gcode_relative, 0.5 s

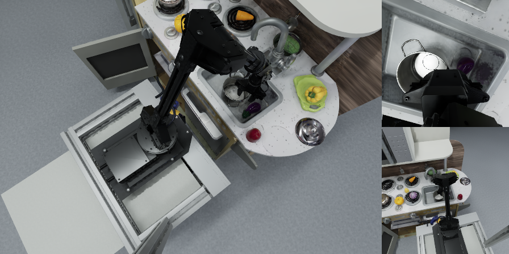R 311 -25 60, 0 0 -100, 35 -94 0, 29. Camera -4 -153 675, 16 22 -96, 81 -58 0

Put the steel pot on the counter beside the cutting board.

G91 G1 X0.0 Y-0.1 Z-8.8 A0.8 B0.3 C0.0 S0.0
